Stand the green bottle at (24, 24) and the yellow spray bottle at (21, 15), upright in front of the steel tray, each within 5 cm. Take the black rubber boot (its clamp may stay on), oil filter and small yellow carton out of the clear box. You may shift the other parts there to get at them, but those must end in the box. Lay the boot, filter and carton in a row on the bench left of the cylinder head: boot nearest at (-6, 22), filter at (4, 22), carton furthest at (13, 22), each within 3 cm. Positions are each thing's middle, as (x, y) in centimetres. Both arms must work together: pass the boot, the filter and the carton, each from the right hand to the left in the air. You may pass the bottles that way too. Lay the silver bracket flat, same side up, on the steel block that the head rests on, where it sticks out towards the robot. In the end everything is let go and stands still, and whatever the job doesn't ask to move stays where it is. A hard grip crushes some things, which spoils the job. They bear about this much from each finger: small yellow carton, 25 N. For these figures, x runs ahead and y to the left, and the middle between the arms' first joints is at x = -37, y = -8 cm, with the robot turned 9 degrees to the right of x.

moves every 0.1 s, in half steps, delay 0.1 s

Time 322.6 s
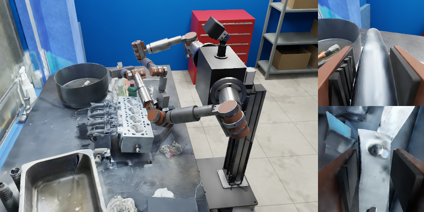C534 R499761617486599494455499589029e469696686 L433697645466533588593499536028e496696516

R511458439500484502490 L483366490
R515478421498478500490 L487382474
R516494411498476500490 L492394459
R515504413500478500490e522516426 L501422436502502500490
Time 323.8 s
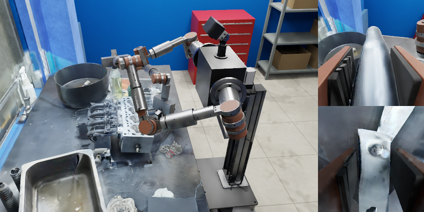C534 R504760585488599489432499573029e475696660 L437659592471533590595500531029e488690482

R500500500500498500518 L511492364
R498498500500500500509 L511492364502502500490e518528426
R500500500 L513494365e519528432
L513490365502502500490
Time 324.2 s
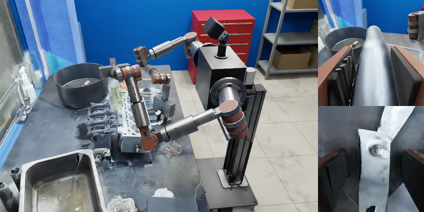C534 R504760585488599489431499572047e475697660 L440657563474533591596499528029e491695463

L513492365
R502490500 L513492365500500500490
R502482500 L513492365500502500490
R504466500 L513492365e531502439
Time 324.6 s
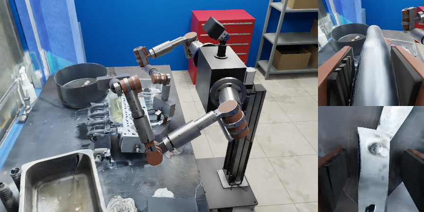C534 R504760586488599489431499572047e475696660 L444656534476533591597499526030e497697446

R506452501 L513492365500502500490e530498443
R504462500 L512498375
R502476500e500498496 L511508382
R502488500e502506496 L507540412502500500490
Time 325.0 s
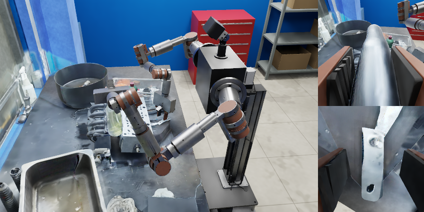C534 R505752586487599490431499572047e474692659 L447656506478533592597500524030e504698433

L502568440
L499600470
L497620492
L498630500
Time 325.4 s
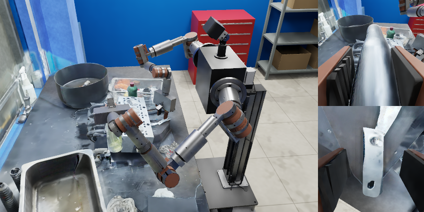C534 R505751586487599490431499572047e474692658 L447672494477532592597500524030e512708428

L498632502
L500622502
L500612502e535568528
L500594500e527552525
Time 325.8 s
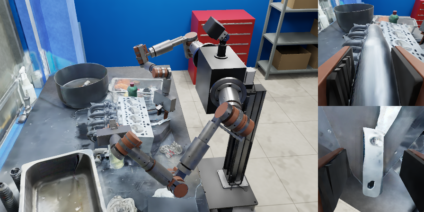C534 R505751586487599490431499572047e474693658 L447699494477533592597500524030e521725431

L502576502
L502554502
L500534500
L500520500
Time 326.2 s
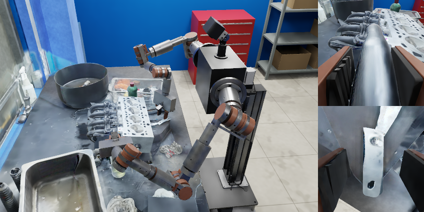C534 R505751586487599490431499572047e474693658 L447714494478532592597500524030e526734434

L500510500
L500504500500502500528
L500500500500500500528
L500498500500500500517
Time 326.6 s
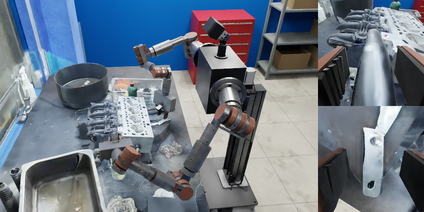C534 R505751586487599490431499572047e474693658 L447716495478532592597500523049e527735435

hold
hold
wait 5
R499492512500500500525 L500490500
R497482524500502500525 L502480500
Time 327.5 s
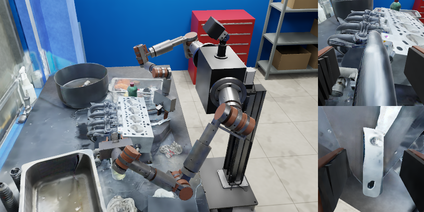C534 R505751586487599489431499572056e474692659 L447715495478532592597500523057e527734435

R492466551500506498506 L507464511
R492454576500506498500 L510452521
R483452597498514498500 L511454547500498500494
R476452612496520496500 L515460570500498500494
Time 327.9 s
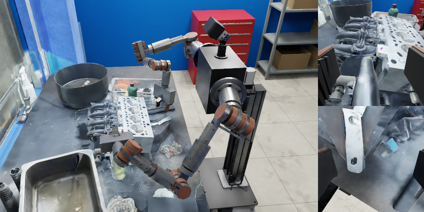C534 R504743600489599490434500575072e471690669 L449707499478532592597499524055e524733436

R469464619497528492500e481504623 L520478597
R463478623497538490500e491512636 L522494617500498502500
R460492624495542487500 L522500627
R454500628495544489500 L524504633500500500500
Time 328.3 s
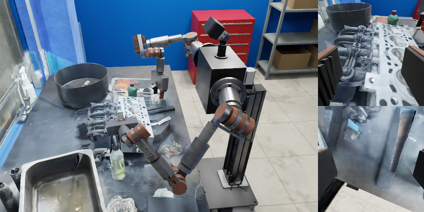C534 R498736626493599490454506589072e468689697 L452703520475532591597500526052e521736445

R450508631497544490500 L524506635500498500500e486530591
R450512631497540490500 L526506636e487528599
R450516629495532491500 L523504637500500500500
R450520631495528493500 L521506637500498500500
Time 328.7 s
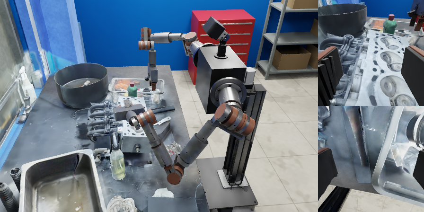C534 R487737653498599487483512598072e477688734 L456704549473533591596500528052e519742463

R455520618496522498500 L521508637
R461520602496516498500 L520510635
R474516572498510498500 L514516634500500500500
R485512547500506500500 L510518634
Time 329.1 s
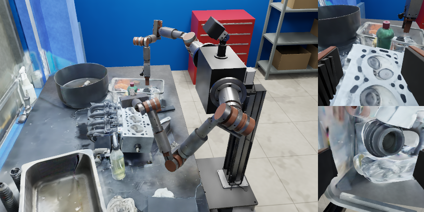C534 R478741676498599483497517599072e496683761 L459707579472532590596501530052e518744484

R492504521 L508522634e494488556
R499500506 L504524633e486480541
L502528615
L499524602
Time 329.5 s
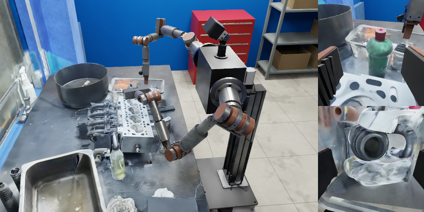C534 R477742680498599483499517599072e501681765 L460712607472532590595500530052e517742497

Re500486500 L498516570e480478514
Re502484502 L501508542e469476485
L496508516
L500504504
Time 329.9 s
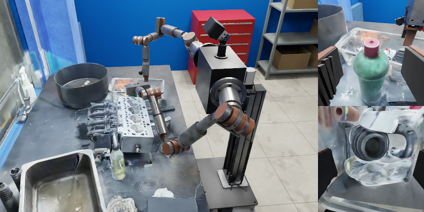C534 R477742680498599483499517599072e501680765 L460715621472532591596500529052e515738503

hold
hold
hold
hold
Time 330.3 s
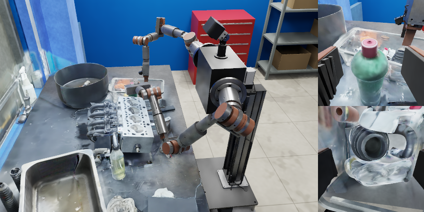C534 R477742680498599483499517599072e501680765 L460715622473532591596500529052e514738503

hold
hold
R500510498 L497502508
R500520496 L494506515
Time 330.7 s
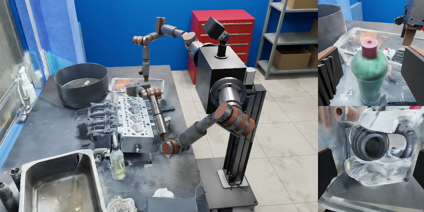C534 R477742679498598483499517599072e501680765 L460715622472532591596500529052e514737503

R501538490 L489512531e476478495
R502554486 L483516544e468468497
R503552488 L484516540
R505546489 L486514535
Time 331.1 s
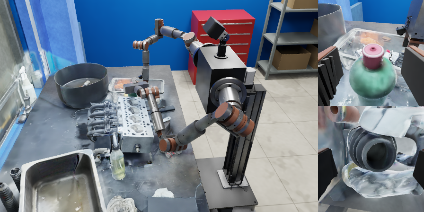C534 R476751677497598483498517598072e500683764 L456718628472532590595500530052e510733503

R503534492 L491510529e483478504
R502528496 L493506523e480476498
R500518498 L495504513
R502512498e496490498 L497504510
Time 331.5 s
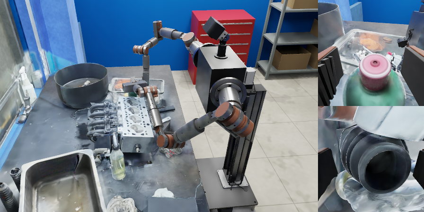C534 R477758675498598483498517598072e499686763 L455720634472532591596500529052e508729506

R500506498500502500460e496488498 L499502506500498500460
R498498500500502500460 L500500500500498500460e495496493
R500498500500500500460 L500498500500500500469e491494491
R500500500500500500460 L500502500500500500475
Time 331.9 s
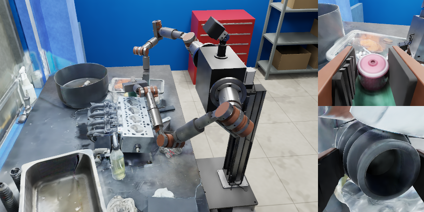C534 R477759675498598483499517598059e499685762 L454719636471531591595500530026e507728506

R500500500500500500460 L500502500500500500475
L500500500500500500475
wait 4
L500492500
L500482500
L500446500
L500414500e464446500
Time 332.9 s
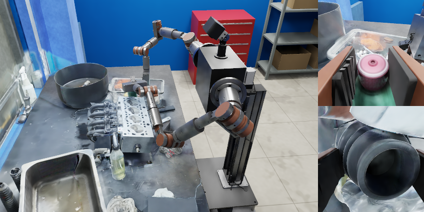C534 R477759675498598483499517598059e499685762 L454718635471533590595500530026e506726506

L500384498e454424499
L500370498
L498366496
Re498486500 L501366494
